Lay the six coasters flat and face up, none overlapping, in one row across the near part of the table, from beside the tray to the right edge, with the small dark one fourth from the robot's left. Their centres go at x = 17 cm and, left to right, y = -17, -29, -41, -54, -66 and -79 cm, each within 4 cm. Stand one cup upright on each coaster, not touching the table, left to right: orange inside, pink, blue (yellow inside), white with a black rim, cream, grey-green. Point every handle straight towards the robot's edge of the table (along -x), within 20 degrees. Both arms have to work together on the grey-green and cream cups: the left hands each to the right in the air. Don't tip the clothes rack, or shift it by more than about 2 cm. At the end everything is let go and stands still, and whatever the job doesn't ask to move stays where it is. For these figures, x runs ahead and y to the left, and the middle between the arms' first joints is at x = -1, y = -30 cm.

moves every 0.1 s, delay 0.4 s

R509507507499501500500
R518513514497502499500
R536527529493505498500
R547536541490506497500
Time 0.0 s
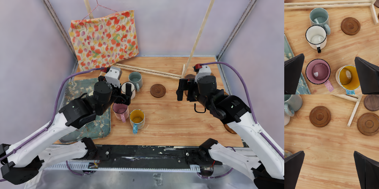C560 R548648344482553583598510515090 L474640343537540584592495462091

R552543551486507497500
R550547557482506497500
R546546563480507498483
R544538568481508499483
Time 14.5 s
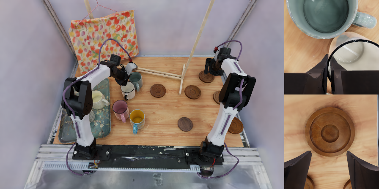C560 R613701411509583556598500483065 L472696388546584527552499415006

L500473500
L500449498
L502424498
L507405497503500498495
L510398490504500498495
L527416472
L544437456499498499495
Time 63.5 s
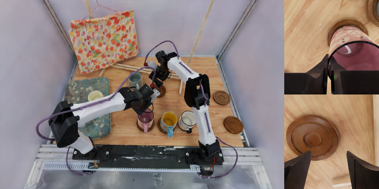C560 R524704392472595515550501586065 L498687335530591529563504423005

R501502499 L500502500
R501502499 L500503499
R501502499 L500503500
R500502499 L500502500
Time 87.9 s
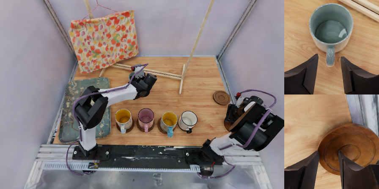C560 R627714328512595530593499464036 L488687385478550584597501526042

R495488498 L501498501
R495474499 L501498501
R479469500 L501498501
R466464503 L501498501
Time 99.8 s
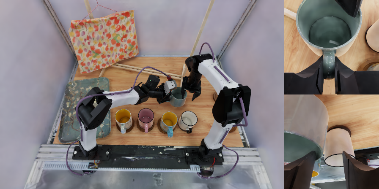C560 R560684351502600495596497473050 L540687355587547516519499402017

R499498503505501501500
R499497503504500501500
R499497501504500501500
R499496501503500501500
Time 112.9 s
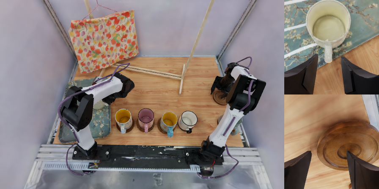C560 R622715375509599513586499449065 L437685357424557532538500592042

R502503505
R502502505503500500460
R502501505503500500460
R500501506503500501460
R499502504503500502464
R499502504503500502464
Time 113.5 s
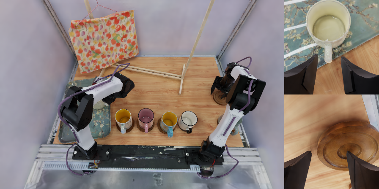C560 R622715375510599513586498449060 L437685357424557532538500592042

R499502504502500502464
R499501504502500502490
R499501504502500502490
R499501504502500502490
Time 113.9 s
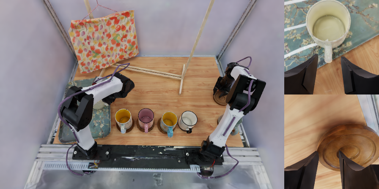C560 R623715375511598513586497449037 L437685357424557532538500592042

R499501504502500502490
R498488504
R498475504
R484464494502501502490
R471454483502503501490
R455459465501508500490
R442463455501511499490
R439474450501515498490
R443485452501518497490
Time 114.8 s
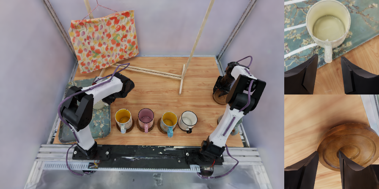C560 R621713376509598515586500449037 L437685357424557532538500592042

R452492449502520496490
R459493447502521495490
R475494440503520494490
R489496436503519494490
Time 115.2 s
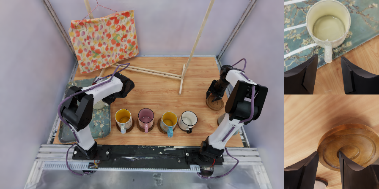C560 R602707361506599513582502443037 L437685357424557532538500592042

R502506450503515494490
R507515466501511494490
R510512487501507494490
R510506497501505495490
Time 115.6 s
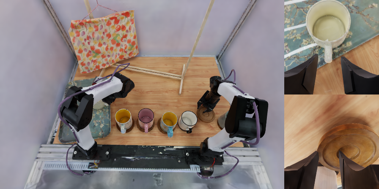C560 R588708345507599511574502433037 L437685357424557532538500592042

R511498502501503495490
R511496501500503495490
R509496498499502495490
R509496497498502495490
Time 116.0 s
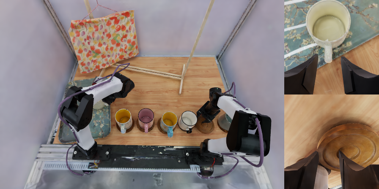C560 R585712331509599511566503425037 L437685357424557532538500592042

R508496497498501496490
R506496497499501497490
R503496498
R501496500
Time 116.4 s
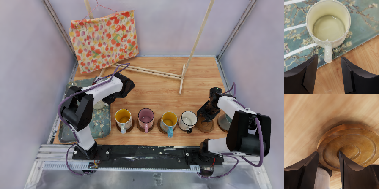C560 R586712332511599513565503424037 L437685357424557532538500592042

R500496501
R500496503
R499497503
R499499502
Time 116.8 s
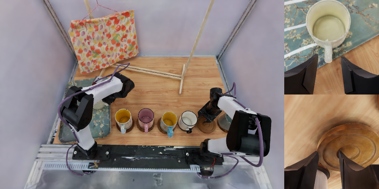C560 R588712331514598512564500423037 L437685357424557532538500592042

hold
hold
hold
R499504500 L498511499
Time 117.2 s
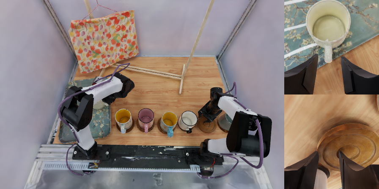C560 R589711331515598512564500423037 L437685357424557532538500592042

R499507500 L495522499500498500500
R499511499 L491532500
R499515499 L489536505
R499517498 L487534508
R498518497 L487530510
R498515497 L490524510
R498512497 L492521509
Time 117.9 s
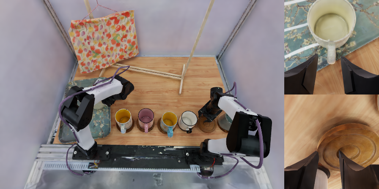C560 R589711332515598513564501423037 L437688355424557531538501592042

R499510497498500501515 L494515507
R499509497498500501515 L495512505
R499506497498500501514 L496509504
R498502497 L495508503
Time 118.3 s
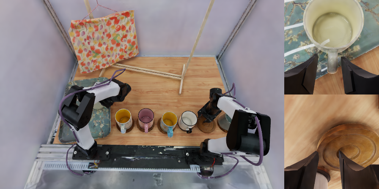C560 R589714332515598513564501423037 L433696356425558531537499593042

R498489497 L495508502499499503500
R498476497 L494508501499499503500
R490456510501489499500 L495506501499499503460
R480443520502479498500 L497503501500499502460
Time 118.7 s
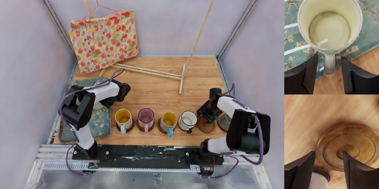C560 R589714332515598513564500423051 L433698357426559532538498593042

R471442527502464497500 L499499501501500501471
R467447525501455496500 L500498501501499500486
R469456520500449495500 L500498500501499500486
R470462519500447495500 L500498500501499500486
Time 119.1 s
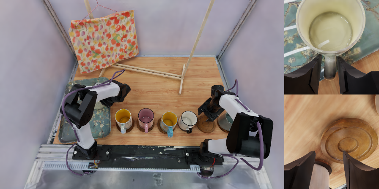C560 R588705335515598516566502425051 L432700357424557530537500593022

R469465522500445496500 L500484500
R468464525501443497500 L500470500
R466461529502444498500 L500456500
R464459530503445499500 L501445501
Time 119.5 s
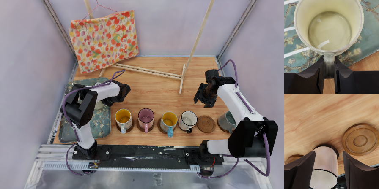C560 R579687345511595529588504452051 L431700358424557530537500593015

R467465526501456500500 L500453500
R471473520500465501500 L498464497
R481489509497478501495 L497478495
R488500501496486501500 L498484496
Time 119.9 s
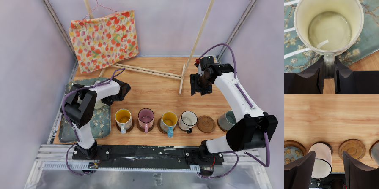C560 R569671356498593538600500506051 L432696358423557529537501593015

R492507497496491501500 L499485498
R493507499497494502500 L500486499
R492506501498495502500 L500486500
R492506502498495502500 L501488501503501498490
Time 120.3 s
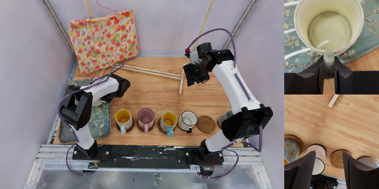C560 R562661362488591539594498535048 L432689358423557529536502593015

R493506502498496502500 L501493501
R495505502499497502500
R497502502 L500502500
L500504500
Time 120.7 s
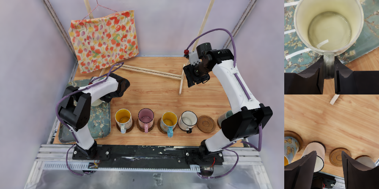C560 R561661361486592537592498539046 L431687358423557529536501593015

L500504500
L500504500
R501500502 L500504500
R501499502 L500503501
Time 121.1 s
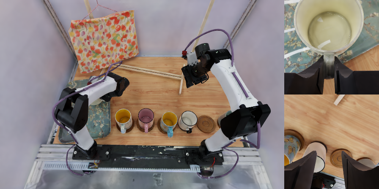C560 R560662361484593534591501542046 L431684358424557531536498593015

L500503500
L500503500
L500503499
L500503499
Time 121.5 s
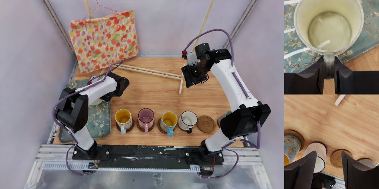C560 R560662362483592534591501542046 L431685358424557531537499593015

L500503499
L500502499
L500502500
L500502500
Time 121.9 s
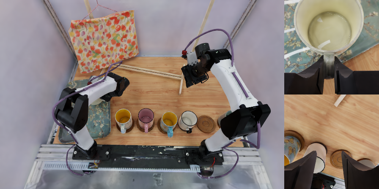C560 R560662362483592535591501542046 L432685358424557531537498593015

hold
hold
hold
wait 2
L501488499500502500490
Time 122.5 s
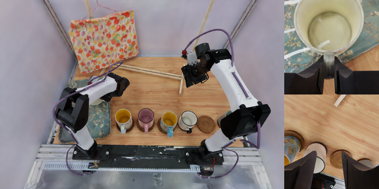C560 R560662362483592535591501542046 L432685358424557531537499593015

L503476498500505500490
L516460495500512500490
L529443493501520500490
L548441491502529499490
L559447488503535499490
L561465485502540501490
L560478487501543502490
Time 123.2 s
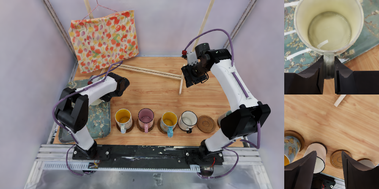C560 R560662362483592535591501542046 L431684357424557531539502592015

L560487492503546501490
L560491495504549500490
L563492500505551498490
L568491503505553495490
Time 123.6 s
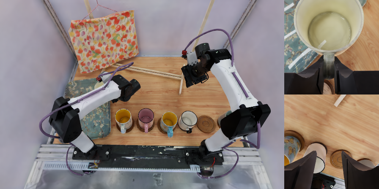C560 R560662362483592535591501542046 L452671353442559557570501571015

L575489508505554493490
L580487510505556491490
L587485512506557490490
L591482512506557488490
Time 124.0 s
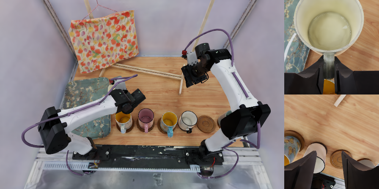C560 R560662362483592535591501542046 L466673348470559575595507532015

L596479513507555486490
L599478515507553485490
R489500502 L600482516506547485490
R478501504 L601478516507542483490
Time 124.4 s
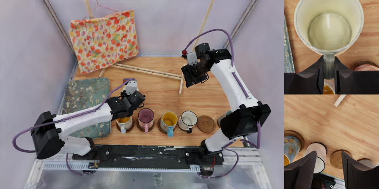C560 R560662362483592535591501542046 L479678348502563577599509491015

R459501508 L593470515509533480490
R444502512 L583470513509527479490
R446504513 L562467508509519480490
R455505511499504500500 L550462508509514481490
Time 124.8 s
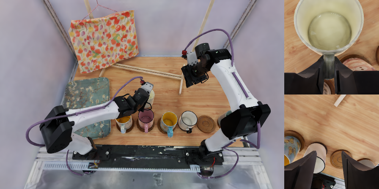C560 R559662362483592535591500542046 L500686348535570562583507445015

R476503508499505499500 L541457507508510481490
R490501505500505499500 L538456507508509481490
R500501503499504499500 L537457507508508481490
R502502500499503499500 L537456508508508481490
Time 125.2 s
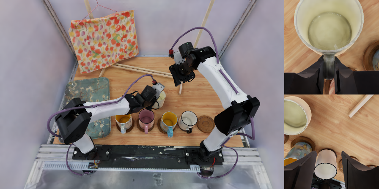C560 R544662364481592535589501546046 L513690350547570554572504431015

R502502500 L535458508508507482490
R501502500 L530462508508505484490
R501502500 L522471507507503487490
R501502500 L514480505505502491490
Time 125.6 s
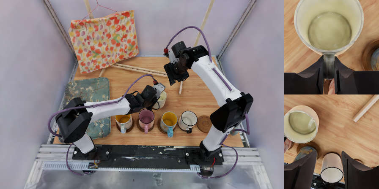C560 R538662366482592535590501543046 L514690350549569553570504429015

L508485504504501494490
L504489504503500495490
L502491503502499497490
L500494502
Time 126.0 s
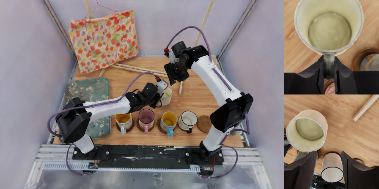C560 R538663366483592535591500542046 L521683351559561552566499425015

L498496501
L498497500
L498498500
hold
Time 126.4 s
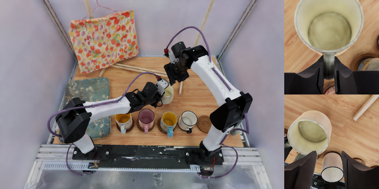C560 R538663366484592535591500542046 L523680352562557553566498425015

L499502500
L499503500
L499503500
L499503500
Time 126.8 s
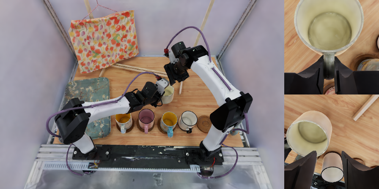C560 R538663366484592535591500542046 L523679352563556553566498425015

L499503500
L499503500
L499503500
L499503500
L499503500
R499511501 L499502500
R499523502 L499503500
R499534502 L499503500
R499539502 L499502500
R498529505503500501500 L499502500
R497521507505500502500 L499502500
R497511507506500503500
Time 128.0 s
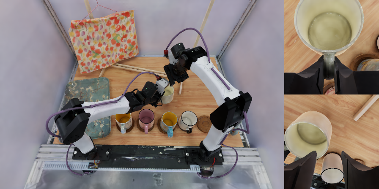C560 R538665366484593534591500542046 L523679352563556553566498425015

R498509505506500502500
R499503503505500502500
R499498502505500502500
R500494502505500502500
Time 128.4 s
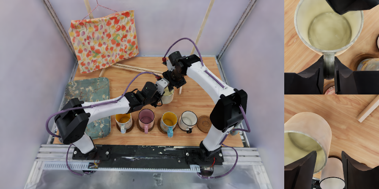C560 R539678365486594530591500542046 L523679352563557553566498425015

R500494501504500502500
R501494499503500501500
R501495499503500501500
R500494499503500501460
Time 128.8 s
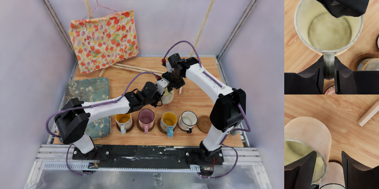C560 R538681366485594532591500542046 L523679352563557553566498425015

R500495499502500501460
R500497500501500500466
R501497500500499500491 L499503499
R501497500499499500492 L499503498
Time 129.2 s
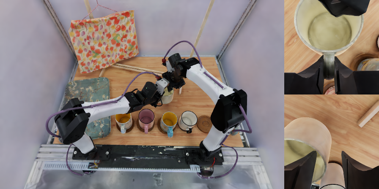C560 R538680366484593533591500542040 L523679352563557553566498425015

R500498499499499500492 L499503498
R500498500 L499503499
R500498500 L499503499
R500498499 L499503499
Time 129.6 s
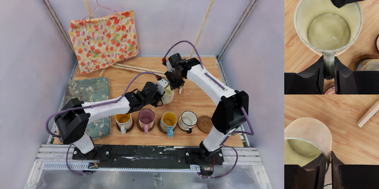C560 R538679366485592535591500541009 L523679352563556554566498425015

R500498499 L499503499
R501498500 L499503498
R501498500 L499503498
R500498500 L499503499
L498504499
L498504498
L497505498
R498501499 L497505498
R498501499 L497505498
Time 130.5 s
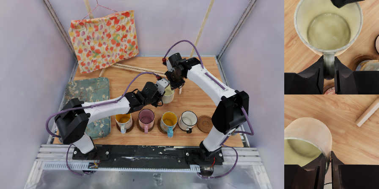C560 R538679366485592536591498541009 L524678352564555554566498425015

R498501499 L497505498
R498501499 L497505498
L497505498
L497505499
L498504499
L498504499
L498504499
L498503499
L498503499
L498503499
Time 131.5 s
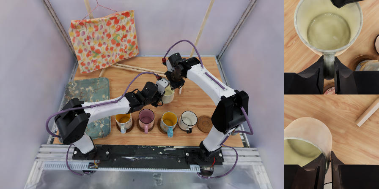C560 R538679366485593535591499542009 L524678352564555554566497425015

L498503499
L498503499500500501528
L498503499500500501528
L496501497500500501525
R498499502502501500495 L498495497
R500499504503501499495 L497490495501499497500
R501499505503502498495 L495485493501499496500
R502499505503502498495 L490478487501499495500
R502499506503502498495 L485473484502499495500
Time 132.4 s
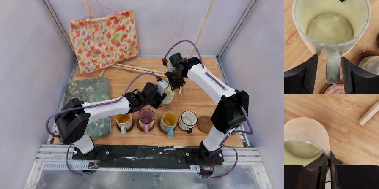C560 R538679365483593532590502543006 L522681351562559552565499424042

R513500506503500499495 L470463478500497497500
R524502505503499499495 L458455474499496499500
R545505505502494499495 L443449473496493502519
R563508503501489498495 L431450474493490505519
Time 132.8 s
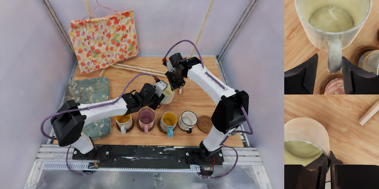C560 R538679365483593532591501542006 L519679348561559552565500424042

R572507503502483498495 L426456476490489508540
R572506503503477498495 L424458481489487509527
R567507501503471499495 L435469484490489507522
R564509500503467499495 L447479484491492506505
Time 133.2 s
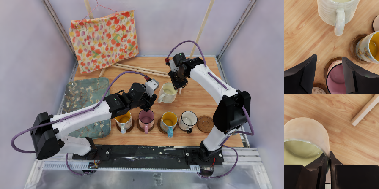C560 R546681367485593534591499542006 L506665340561559553565500424053

R561511493503464499495 L469492488493495504500
R559513486502463499495 L487496493495497502500
R549516468500463500495 L499497498497499499500
R541517453499463500495 L504494501499499497500
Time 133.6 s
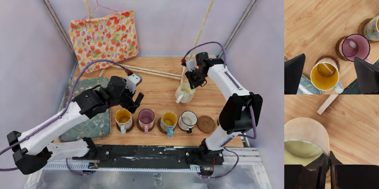C560 R571683370484593534585495553006 L485651335552565555572501431088

R517517433499465501495 L506492503500499496500
R498511421500466502495 L506491504501499495500
R482508417501470503495 L506491505501499496500
R476509420501473504495 L505493504500499496500
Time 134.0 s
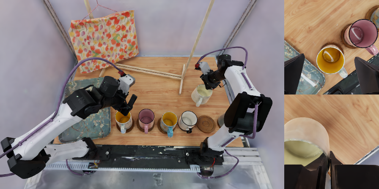C560 R591684370480592535571489570006 L478651332546571553574502433089

R478520437499480505495 L505495504500499497500
R483529453496485505495 L504498503
R486526472495490506495 L503499502
R488518484496493506495 L502499501
